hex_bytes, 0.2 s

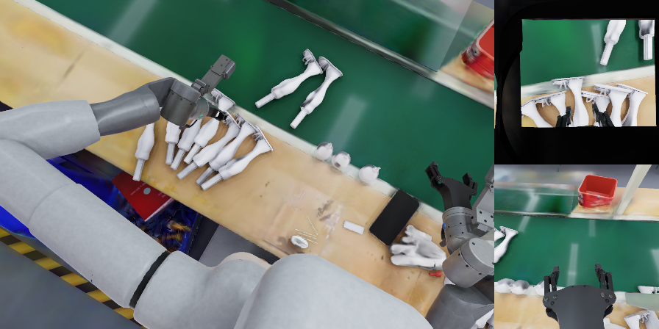R 473 758 139, 31 58 75, 93 -1 -37, 72. L -87 871 335, 21 93 31, 83 0 -55, 44. Camera 962, 0 98 20, 100 0 0

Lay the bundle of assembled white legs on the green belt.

8008008008008008000007C07DF7E78098047EA61F
